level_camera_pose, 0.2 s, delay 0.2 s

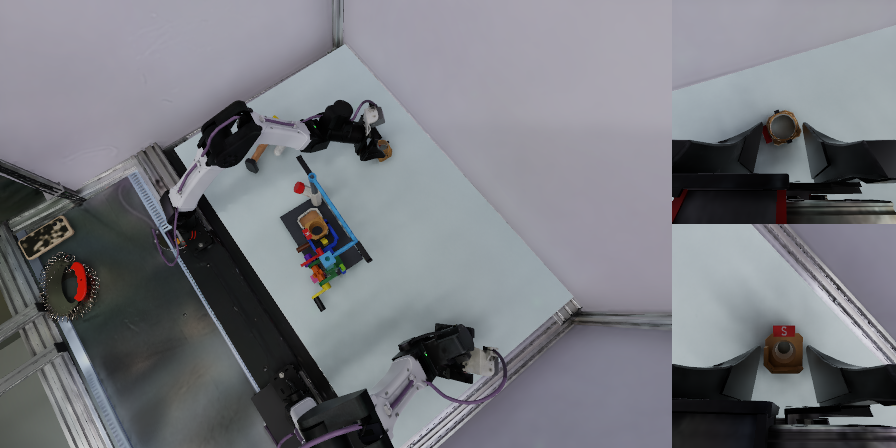R 306 923 -102, 71 69 -12, -15 -2 -99, 73. L 136 911 503, 94 32 7, 12 -14 -98, 63. Camera 955, 0 97 26, 100 0 0
R577731224571569488485498401073 L534728376594532507512486402063

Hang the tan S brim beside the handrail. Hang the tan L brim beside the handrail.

R577731224571569488484498401032 L534728376594532507512486402022
